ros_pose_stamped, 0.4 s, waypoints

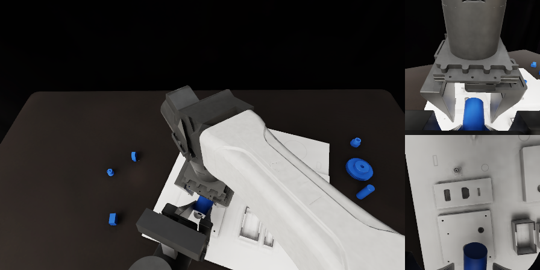R 361 -38 95, 22 -10 -97, -43 -90 0, 55. L 341 -30 84, 90 -41 -14, -41 -91 0, 30. Camera 175 -36 559, 59 0 -80, 0 -100 -1
right_pose: {position: {x: 0.3606, y: -0.0384, z: 0.0947}, orientation: {x: 0.969, y: -0.217, z: 0.117, w: 0.026}}
right_gripper: {position: 0.0549}
left_pose: {position: {x: 0.3410, y: -0.0301, z: 0.0839}, orientation: {x: 0.738, y: -0.157, z: 0.642, w: 0.139}}
left_gripper: {position: 0.0296}

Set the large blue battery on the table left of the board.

right_pose: {position: {x: 0.3450, y: -0.0480, z: 0.1437}, orientation: {x: 0.970, y: -0.213, z: 0.114, w: 0.025}}
right_gripper: {position: 0.0543}
left_pose: {position: {x: 0.3225, y: -0.0199, z: 0.0837}, orientation: {x: 0.738, y: -0.157, z: 0.642, w: 0.140}}
left_gripper: {position: 0.0000}
